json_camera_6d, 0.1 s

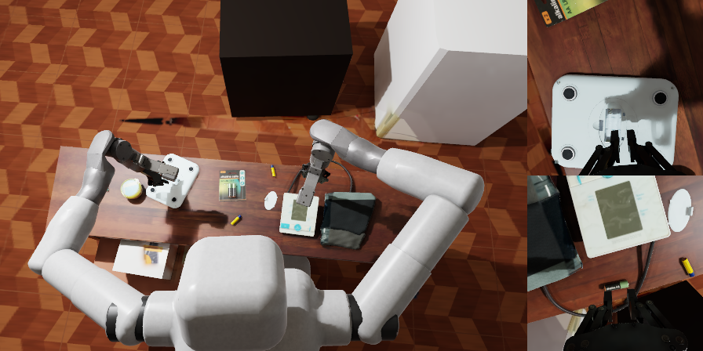R 157 14 1140, -1 38 92, -94 -31 12, 18. L -332 14 1222, 35 36 87, -31 92 -26, 10. Camera 1214, -1 -31 -95
{"right": {"position": [0.157, 0.014, 1.140], "rotation": [-0.332, 0.870, -0.364, -0.943, -0.311, 0.117], "gripper": 0.018}, "left": {"position": [-0.332, 0.014, 1.222], "rotation": [0.885, 0.175, -0.431, -0.306, 0.917, -0.257], "gripper": 0.010}}

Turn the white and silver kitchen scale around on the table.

{"right": {"position": [0.157, 0.015, 1.140], "rotation": [-0.333, 0.870, -0.363, -0.943, -0.312, 0.117], "gripper": 0.019}, "left": {"position": [-0.331, 0.012, 1.225], "rotation": [0.881, 0.199, -0.430, -0.330, 0.909, -0.256], "gripper": 0.009}}
